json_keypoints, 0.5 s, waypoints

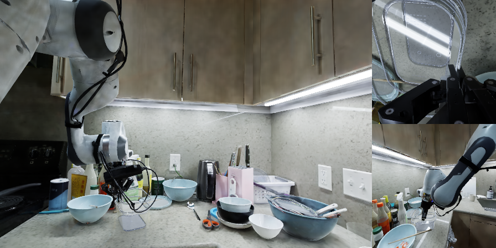R 616 249 114, 31 11 -95, -79 58 -19, 4. Camera -21 -305 388, 93 37 7, 37 -93 3
{"arm": {"points": [579.3, 236.2, 227.5, 625.6, 242.2, 116.3, 606.4, 256.3, 111.7]}}

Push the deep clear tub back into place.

{"arm": {"points": [571.8, 236.0, 241.5, 614.5, 243.4, 129.1, 598.5, 254.9, 125.6]}}
